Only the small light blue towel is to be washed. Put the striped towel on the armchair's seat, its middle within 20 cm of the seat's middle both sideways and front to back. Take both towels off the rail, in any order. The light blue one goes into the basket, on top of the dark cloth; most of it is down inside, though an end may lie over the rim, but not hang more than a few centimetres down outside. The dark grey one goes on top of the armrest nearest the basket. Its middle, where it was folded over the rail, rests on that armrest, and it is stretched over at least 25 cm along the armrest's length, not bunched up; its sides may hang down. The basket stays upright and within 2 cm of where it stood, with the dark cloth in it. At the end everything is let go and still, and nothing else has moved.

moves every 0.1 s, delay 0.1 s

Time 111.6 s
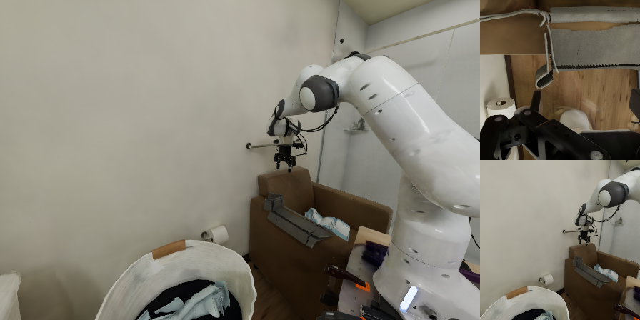C513 R567568487500600500557500418088e569465375

R506505483
R506505488
R504504490
R501501492
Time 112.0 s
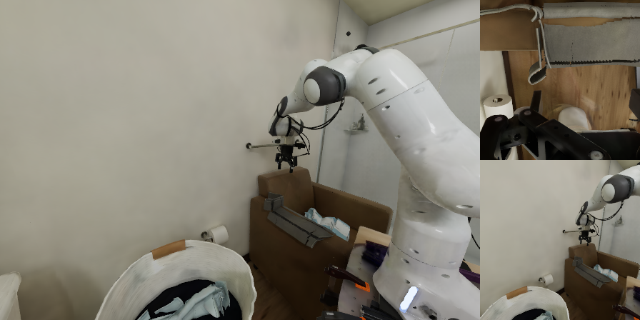C513 R569570484500600500556500417088e570462372

R500498494
R499497497
R500497499
hold
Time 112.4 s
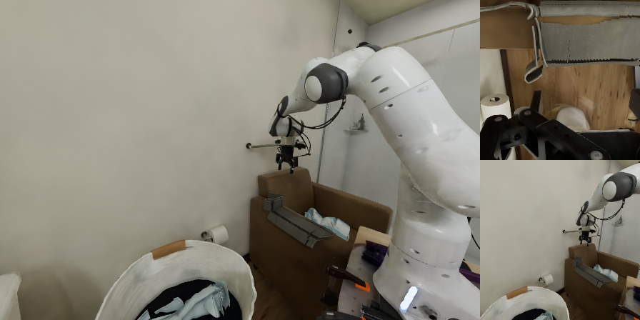C513 R569570483500600500557500418088e571461371

hold
hold
hold
hold
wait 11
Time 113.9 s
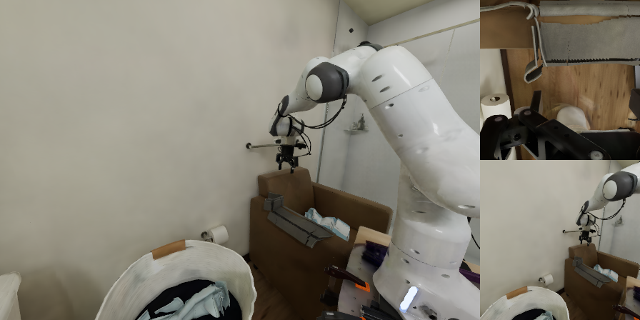C513 R569570482500600500557500418088e571461371

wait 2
R499499502
R498511507500500500495
R497524511500500500495
R496538516500500500488
R496547520500500500492
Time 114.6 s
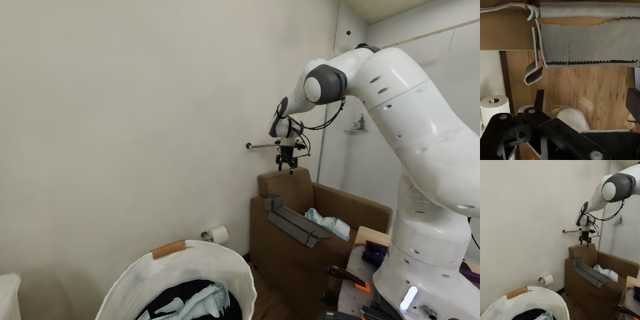C513 R569573484501600500557499418082e569464373

R495550523500500501494
R495550525500500502492
R494549526500499503492
R494547526501499503493
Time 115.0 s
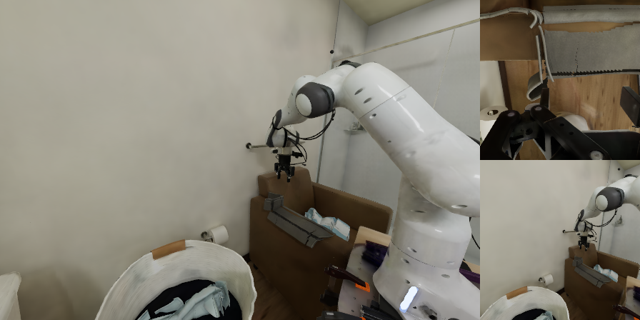C513 R568588488503600499555498417067e566473380

R493547526501498503492
R493546525501498503492e503536529
R492546525500498503494e506537529
R493547521500498504500
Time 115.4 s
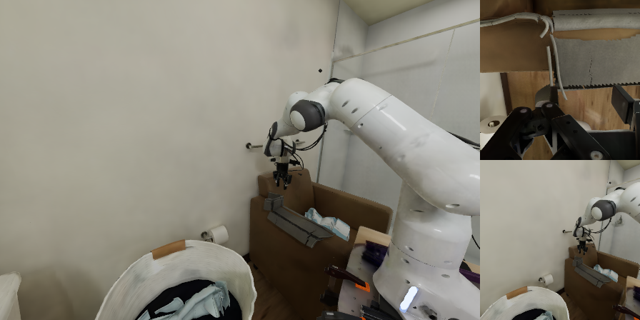C513 R567602494503600499556498417059e565483387

R495548519500499504500
R496548516501499503500
R495549512501499503500
R495549510501499503500
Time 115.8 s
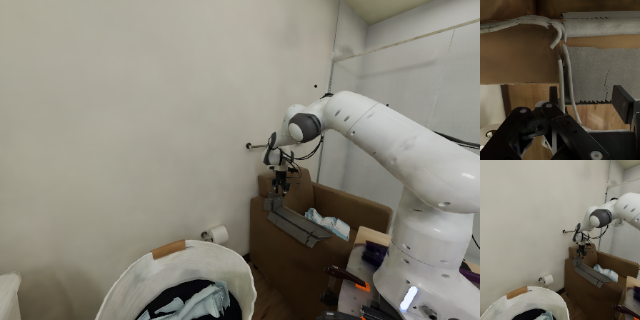C513 R567616497503600499556497417059e566493393

R495541508501499504500
R496537508501499504500
R496534507501499504500
R496523507501499504500
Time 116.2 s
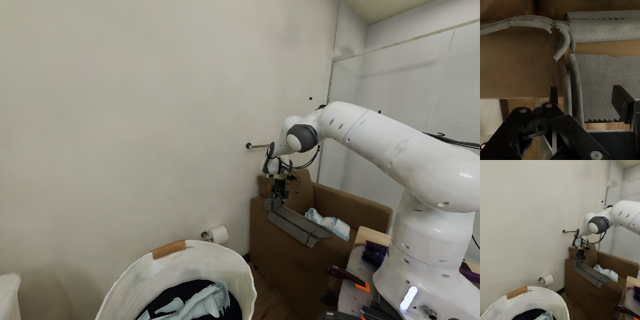C513 R567629497504600499556497417059e566501396

R496513507501499504500
R496505507501499504460
R495501506501499504460
R496499505501499504460
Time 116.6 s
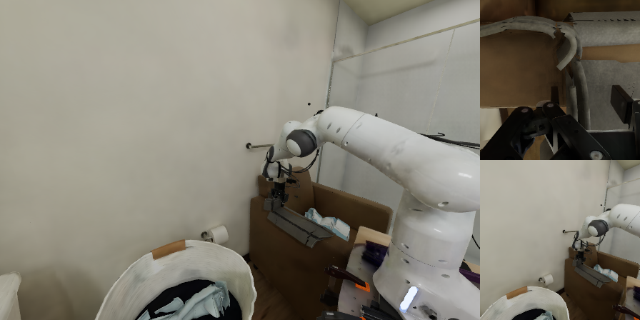C513 R566632498503600500556498417048e566504397

R497500503500499504460
R499501501500499503462
R499501500500500502471
R498501500500500501476
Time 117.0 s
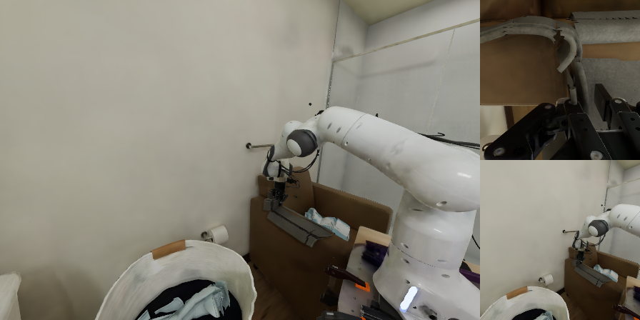C513 R566632499500600500557500418024e567504398

R498500499500500500477
R498500499500500500477
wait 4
R496499500500501499490
R493497500499502499490
R489495501499503499490
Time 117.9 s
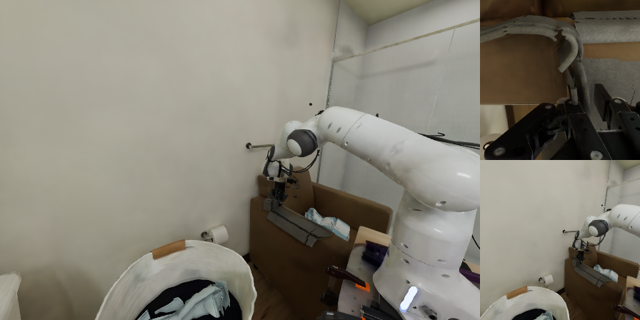C513 R565632499500600500557500418024e567504398

R485494500498505498490
R484494499497506497490
R485494499496507497490
R486496499496507496490
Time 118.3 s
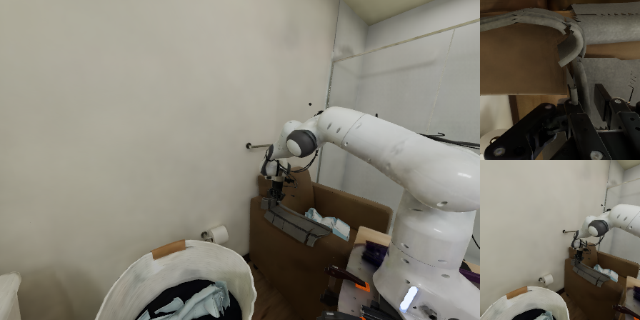C513 R561631500499600500555501416024e566505398

R484497499496508496490
R484499498496508495490
R485501497496507495490
R488502496497507495490
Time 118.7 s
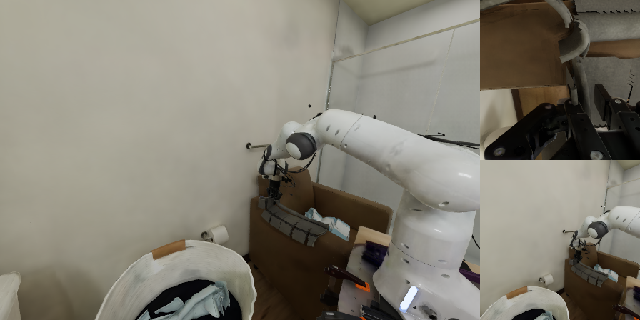C513 R555630501499600499551500414024e565507398

R495501496497506495490
R498501497497506495490
R499501497497506495490
R498502498497506495490
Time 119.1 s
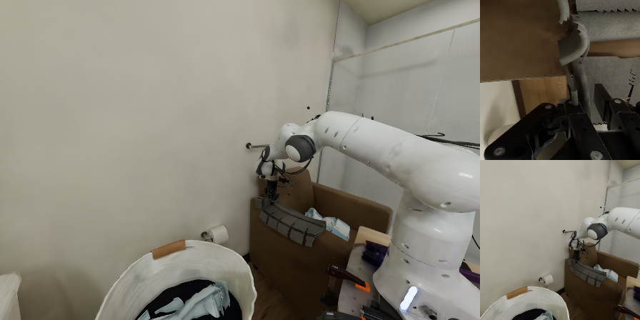C513 R552631501499600498549499413024e565509398

R498502498497506495490
R499501498498505495490
R499501498498504495490
R500500497498504495490
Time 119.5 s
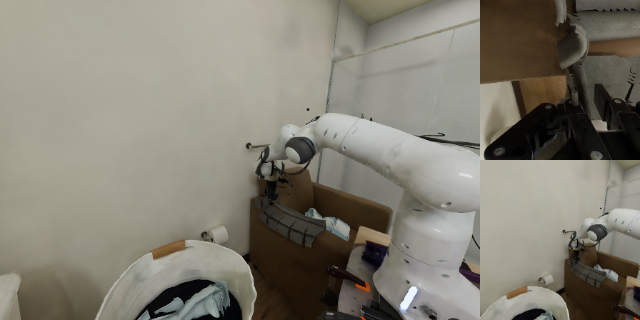C513 R552632501499600497547498412024e565510398

R500499497498503496490e501502501
R500499497498503496490e501502501
R501499497498503496490
R501499497498503497490
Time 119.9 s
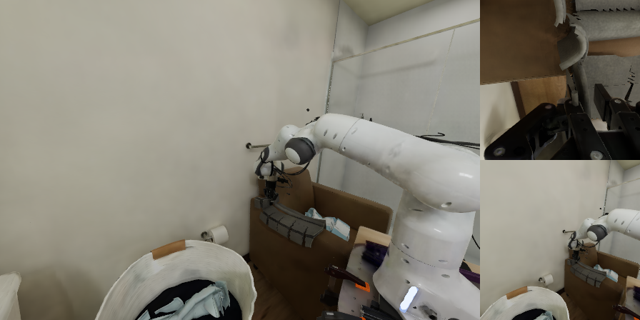C513 R551632501502600497547497412024e565511398

R501500497498503498490
R501500497
R502501497
R502501497
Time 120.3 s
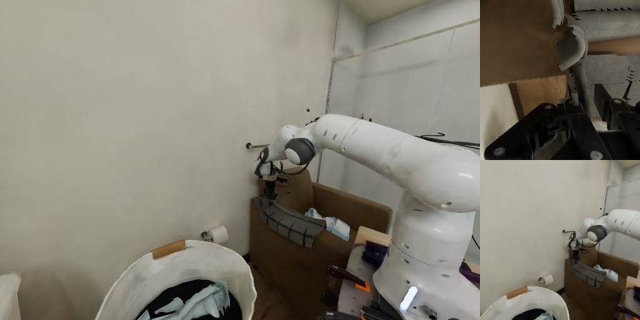C513 R551631501504600496545495411024e565511398

R502502497
R502502497
R502502497
R501502497
R501502498
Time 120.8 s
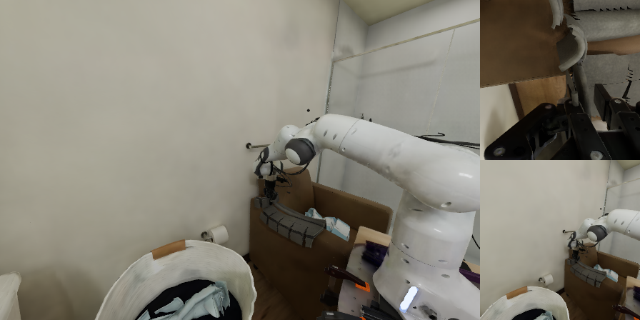C513 R551631501503600496544495411024e565511398

R501501498
R501501498
hold
hold
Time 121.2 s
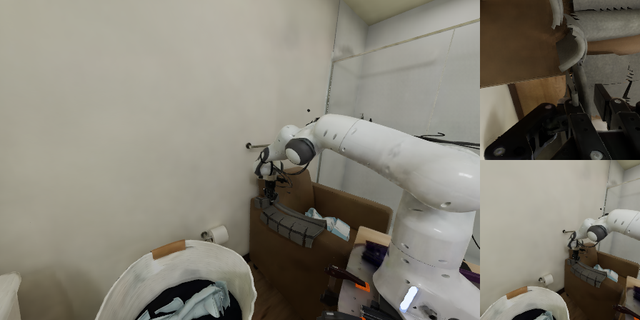C513 R551631500503600495544494410024e565512398

hold
hold
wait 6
R500499500501500500528
R500499500501500500528
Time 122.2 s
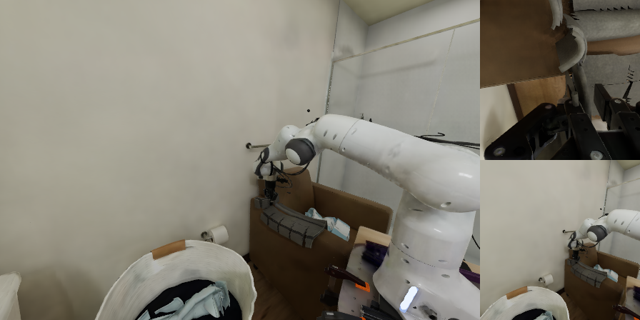C513 R552632500503600495544494411024e565512398

R500499501501500500528
R501497503501499500520
R502495505502499500511
R502495506
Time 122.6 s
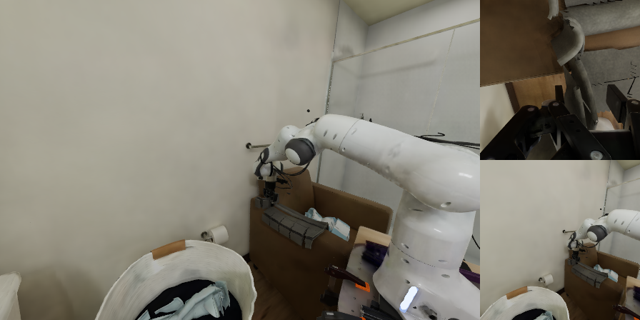C513 R551633499503600494544493410052e565512398

R502495506
R502496505
R502497504
R502499502
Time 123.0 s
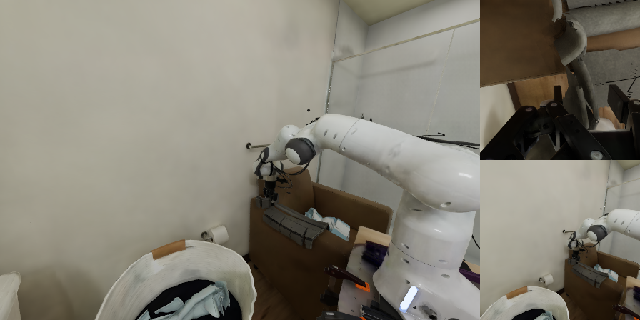C513 R551631500503600495543494410052e565511398

hold
hold
hold
R500492499
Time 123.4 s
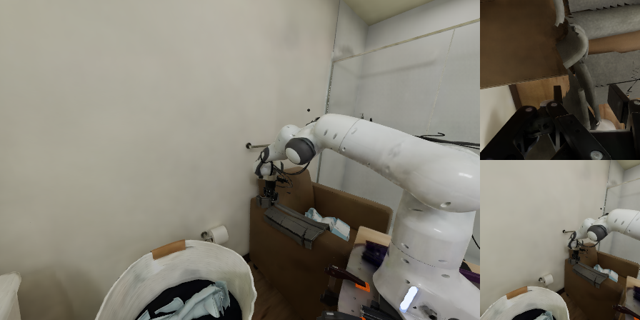C513 R552631500503600496544495410052e565511398

R499483499
R499470499
R499460498
R500450495
